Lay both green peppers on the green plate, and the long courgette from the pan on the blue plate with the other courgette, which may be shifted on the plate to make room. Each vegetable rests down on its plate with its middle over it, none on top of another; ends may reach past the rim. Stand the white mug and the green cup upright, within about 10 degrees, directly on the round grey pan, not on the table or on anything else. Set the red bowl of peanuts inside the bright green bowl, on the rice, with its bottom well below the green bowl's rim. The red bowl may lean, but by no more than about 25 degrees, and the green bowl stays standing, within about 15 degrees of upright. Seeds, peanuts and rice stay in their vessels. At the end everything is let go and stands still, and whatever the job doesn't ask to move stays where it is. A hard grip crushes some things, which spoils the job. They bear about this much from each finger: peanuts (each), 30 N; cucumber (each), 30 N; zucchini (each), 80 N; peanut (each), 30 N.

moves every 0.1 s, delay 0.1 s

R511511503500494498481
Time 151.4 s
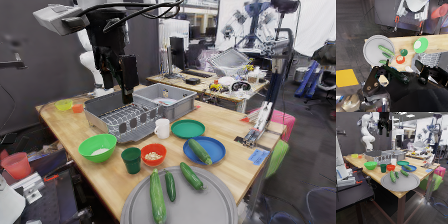C526 R469540339492599512435486575088e361451300

R523523506500487496481
R539546511499474495484
R550565514498465495494
R558579515496458496500
R563585516495455496500
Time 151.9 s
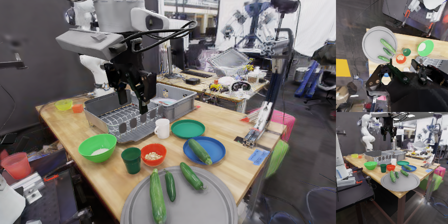C526 R478551342496599511418490556069e371450304

R567585516495454496500
R570583516495454495500
R573582515495454494500
R573582515495453494500
R572582515495453494500
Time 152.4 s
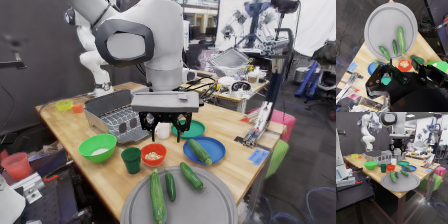C526 R498582350498600505400498503069e401452327

R570583516495454494500
R551572510496466498500
R531561505498478501500
R519537501500489501500
R514516501501494500500
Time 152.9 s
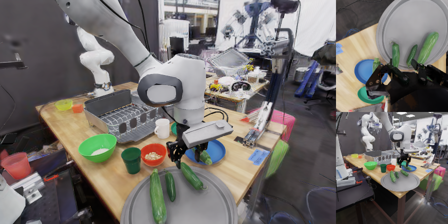C526 R513609354499600498409499459069e423467345

R512501502502497499500
R510495503503498498500
R508495503503499499500
R506496502
R505497501
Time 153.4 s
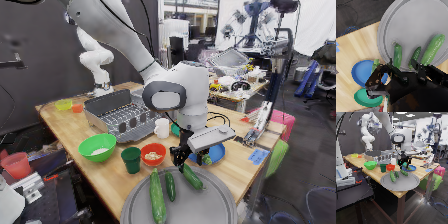C526 R515612354499600499410499456069e426471346

R503498501
hold
hold
R498499501
hold
